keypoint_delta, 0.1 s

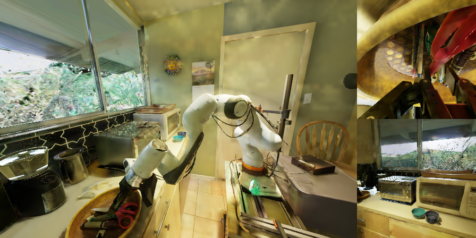R -293 455 366, -63 77 -9, 3 -9 -100, 28. Camera 733, -1 22 98, 100 3 0

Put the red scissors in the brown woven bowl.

R493499500498497496497497505
